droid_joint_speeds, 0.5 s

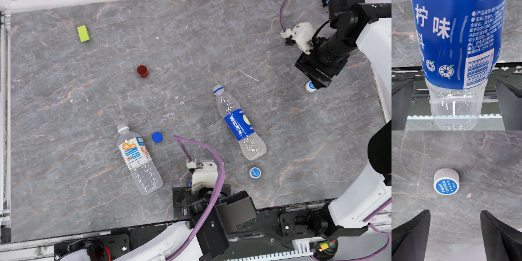R joints -6 122 99 -65 0 -52, 393 -374 59, 5 0 -100, 72 -70 3, 52. L joints -76 102 69 -56 -9 -72, 65 4 49, 14 2 -99, -7 -100 -3, 85. Camera 166 5 726, 17 -2 -98, -12 -99 0

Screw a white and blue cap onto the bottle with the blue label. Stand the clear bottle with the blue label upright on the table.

[0.00, 0.03, -0.07, 0.04, 0.00, -0.01, 0.39, -0.01, 0.02, -0.05, 0.04, -0.04, -0.03, 0.00]
